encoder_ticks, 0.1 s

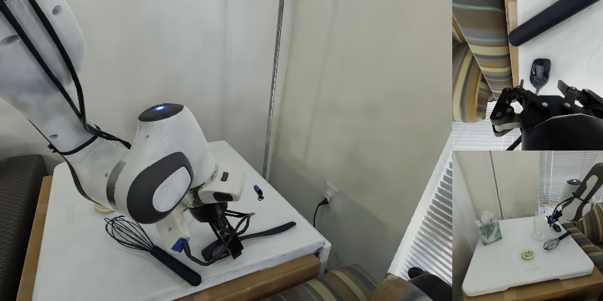R joints 2 58 -12 -98 1 176 25, 719 -125 23, 34 -18 -92, 49 87 1, 88. Camera 310 -354 477, 77 46 -44, 54 -84 6
2076,2705,1913,937,2059,4050,2337,88

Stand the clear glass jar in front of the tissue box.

2088,2556,1917,848,2038,3973,2316,88
